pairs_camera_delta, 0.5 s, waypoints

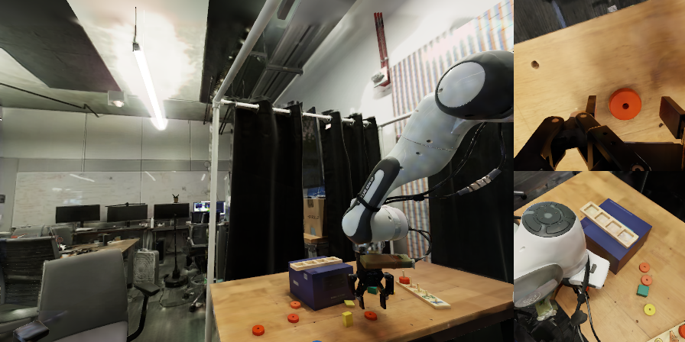R 368 430 661, 3 99 -14, -100 3 1, 60. Camera 395, -4 -99 14

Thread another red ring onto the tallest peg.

position x=-1 y=+35 z=+12 rotation rx=+0.4 ry=+1.1 rz=-1.2 grip=+1
